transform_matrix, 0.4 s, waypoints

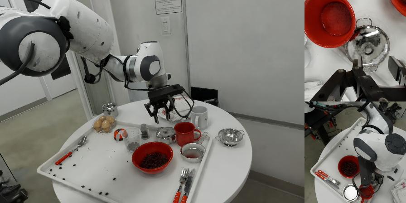R 752 -77 117, 0 -3 -100, -75 66 -2, 43. Camera 120 -516 576, 72 55 -43, 54 -83 -14
matrix: -0.657 -0.754 0.003 0.752 -0.754 0.656 -0.032 -0.077 0.022 -0.023 -0.999 0.117; gripper: 0.043

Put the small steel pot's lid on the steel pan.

matrix: -0.643 -0.766 -0.004 0.757 -0.766 0.642 0.003 -0.088 0.000 0.005 -1.000 0.121
